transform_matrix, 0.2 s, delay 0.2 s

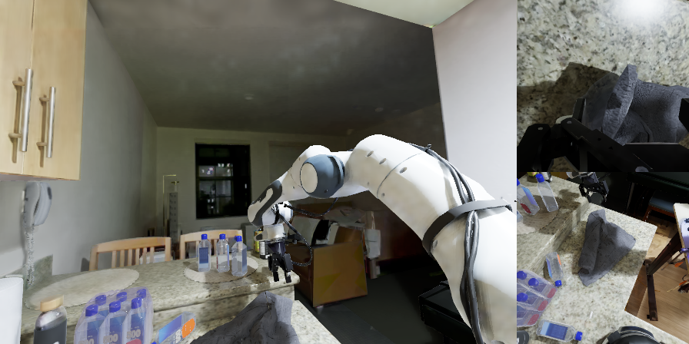R 631 -208 151, -29 7 -96, -93 21 29, 85. Camera 19 413 525, 76 -64 9, -64 -77 -3
matrix: -0.218 -0.933 -0.285 0.631 -0.976 0.207 0.067 -0.208 -0.003 0.293 -0.956 0.151; gripper: 0.085

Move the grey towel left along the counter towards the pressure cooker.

matrix: -0.233 -0.951 -0.202 0.619 -0.973 0.229 0.044 -0.205 0.004 0.206 -0.978 0.132
